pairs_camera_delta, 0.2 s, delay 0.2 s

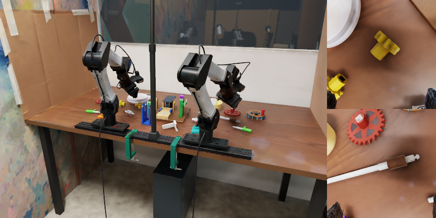R 351 -32 1285, 32 44 84, 63 56 -53, 71. L -194 -97 1493, 22 59 78, 60 54 -59, 77. Camera 575, 0 -93 -36

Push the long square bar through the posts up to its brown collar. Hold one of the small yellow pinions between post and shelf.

R: position x=+37 y=+2 z=+20 rotation rx=-3.8 ry=+10.5 rz=+40.9 grip=-23 | L: position x=+15 y=+3 z=+54 rotation rx=-17.2 ry=+27.0 rz=+21.1 grip=-6
